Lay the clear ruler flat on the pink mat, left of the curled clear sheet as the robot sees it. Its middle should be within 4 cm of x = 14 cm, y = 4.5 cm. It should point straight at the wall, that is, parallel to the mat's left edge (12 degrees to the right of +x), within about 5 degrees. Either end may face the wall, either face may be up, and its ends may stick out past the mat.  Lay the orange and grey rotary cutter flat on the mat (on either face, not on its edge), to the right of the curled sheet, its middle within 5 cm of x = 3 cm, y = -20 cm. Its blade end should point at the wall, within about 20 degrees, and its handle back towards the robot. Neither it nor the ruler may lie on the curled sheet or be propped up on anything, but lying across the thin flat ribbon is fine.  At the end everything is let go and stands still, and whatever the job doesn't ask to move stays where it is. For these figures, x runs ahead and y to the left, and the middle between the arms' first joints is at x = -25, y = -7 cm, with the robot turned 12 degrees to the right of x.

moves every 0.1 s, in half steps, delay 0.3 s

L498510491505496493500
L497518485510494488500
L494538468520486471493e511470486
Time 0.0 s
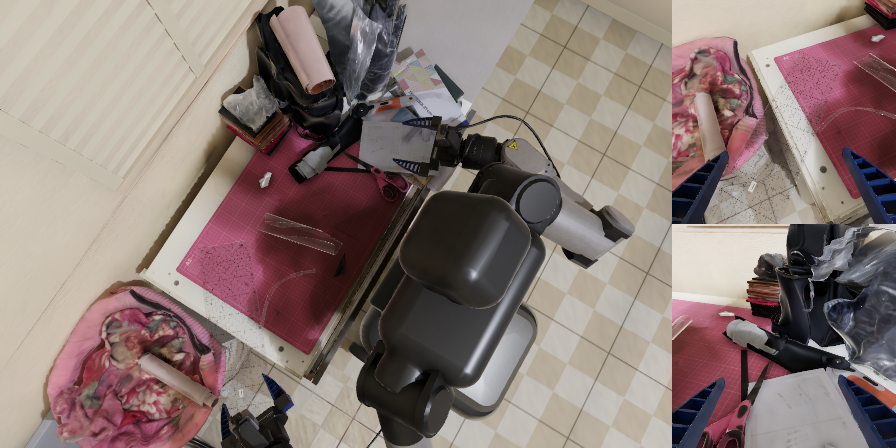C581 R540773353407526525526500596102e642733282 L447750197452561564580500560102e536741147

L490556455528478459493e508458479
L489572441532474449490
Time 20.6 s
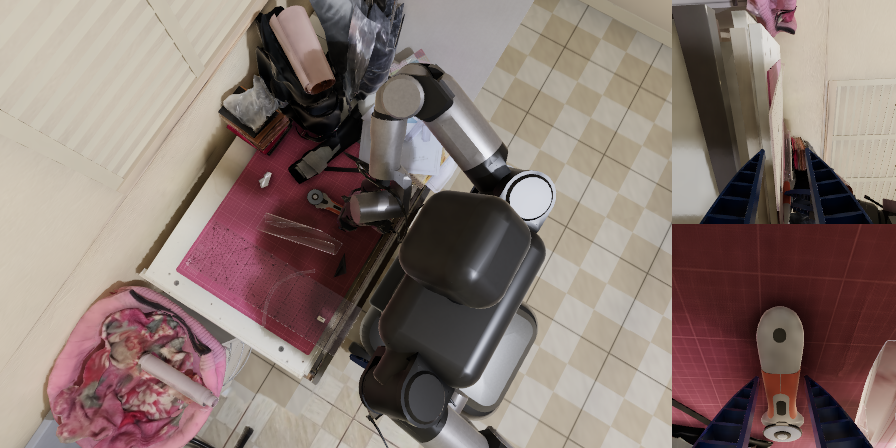C581 R502800310475596514454500411040e533685345 L509799209412501548499400500036e574734165

R486418497490502488516
R484442501492502488511
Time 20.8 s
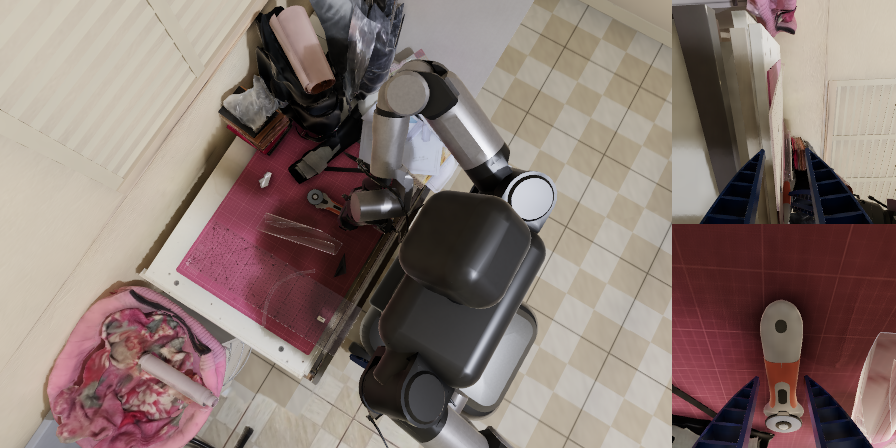C581 R504793310481597511455501411048e537679347 L509799209412501548499400500036e574734165

R489472502495502493506
R489490502
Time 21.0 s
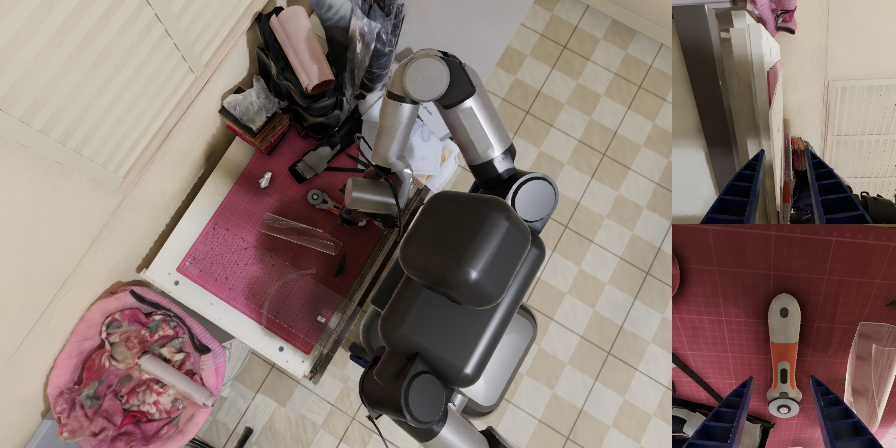C581 R504787309484598509455501411055e540676348 L509799209412501548499400500036e574734165

hold
hold
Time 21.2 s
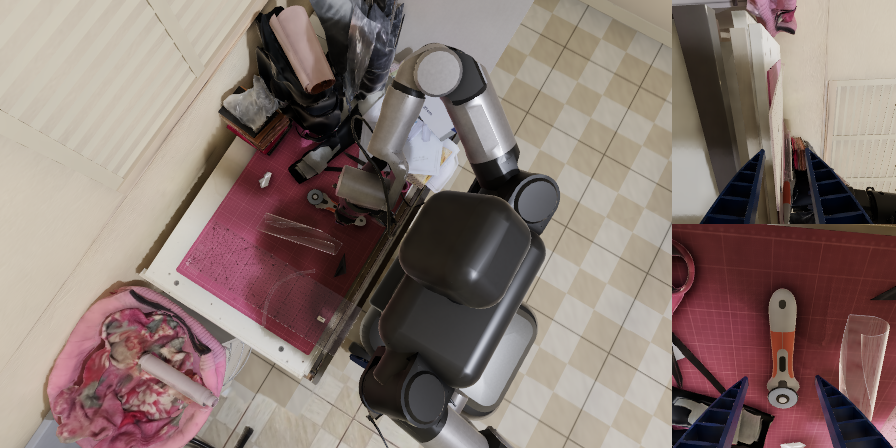C581 R502783310488599507454500411061e542673348 L509799209412501548499400500036e574734165

hold
hold
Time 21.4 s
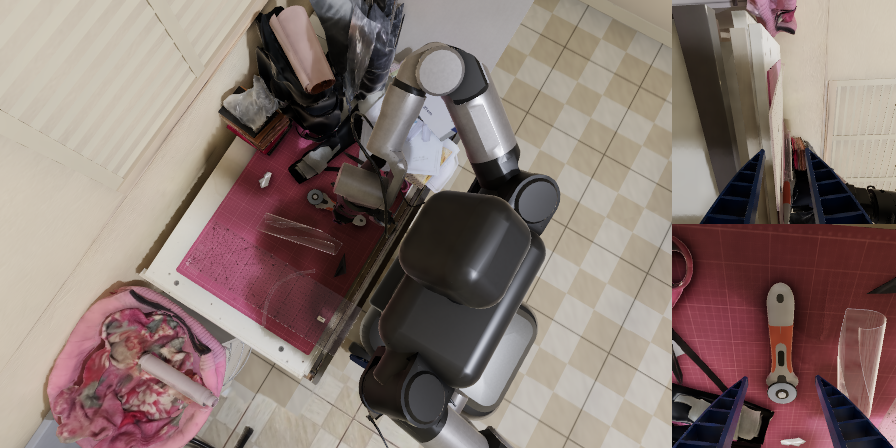C581 R502783310488599507454500411061e542673348 L509799209412501548499400500036e574734165

hold
hold
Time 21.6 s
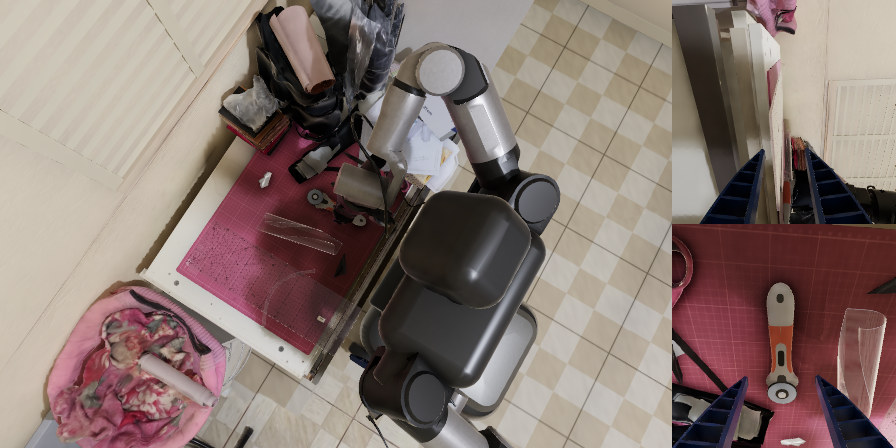C581 R502783310488599507454500411061e542673348 L509799209412501548499400500036e574734165

hold
hold
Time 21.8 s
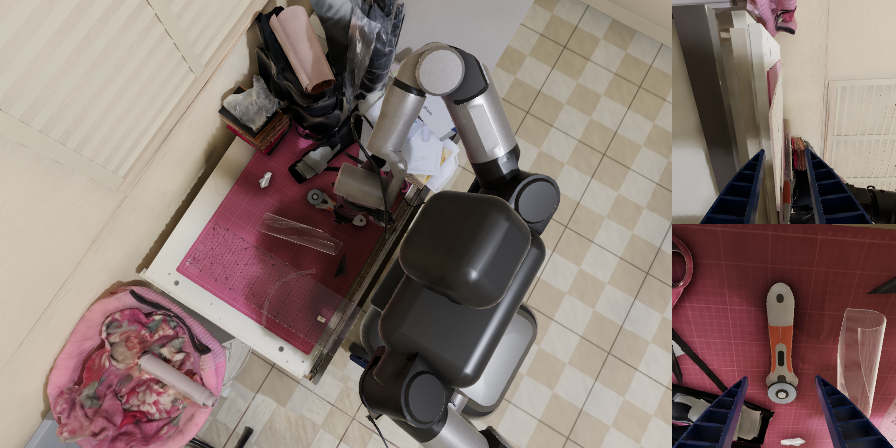C581 R502783310488599507454500411061e542673348 L509799209412501548499400500036e574734165

hold
hold
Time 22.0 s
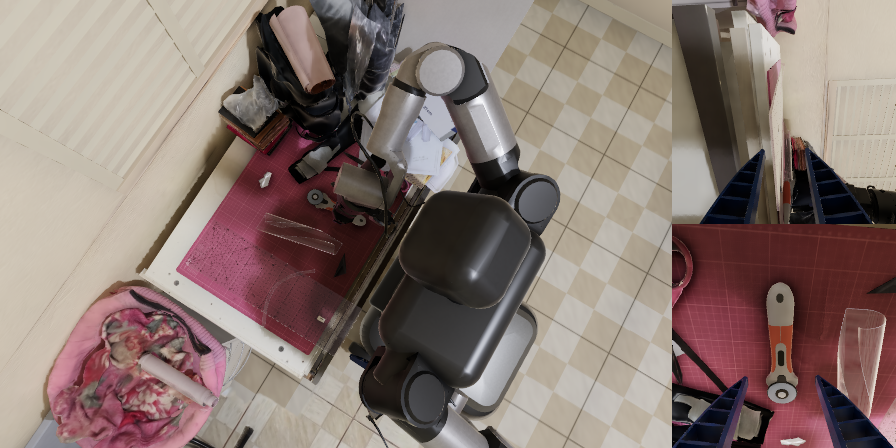C581 R502783310488599507454500411061e542673348 L509799209412501548499400500036e574734165

hold
hold
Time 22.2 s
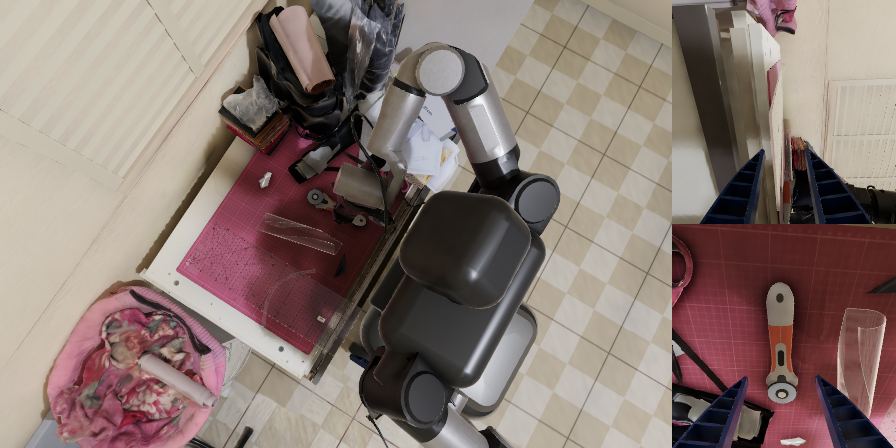C581 R502783310488599507454500411061e542673348 L509799209412501548499400500036e574734165

done
